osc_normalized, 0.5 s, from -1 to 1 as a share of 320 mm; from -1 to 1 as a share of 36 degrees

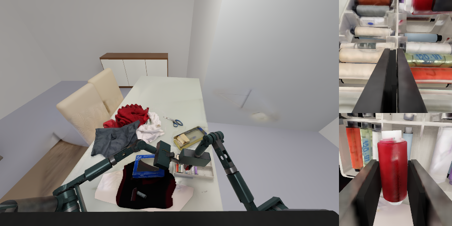R 419 -113 74, 1 22 -98, -4 -97 -22, 20. L 466 -51 52, -6 -79 -61, -100 8 0, 0. Base. Camera 104 0 780, 76 -1 -66, 0 -100 0

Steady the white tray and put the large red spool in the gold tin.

[0.050, -0.012, 0.001, -0.008, -0.049, 0.040, 0.63, 0.000, 0.000, 0.000, 0.000, 0.000, 0.000, 1.00, 0.000, 0.000, 0.000]
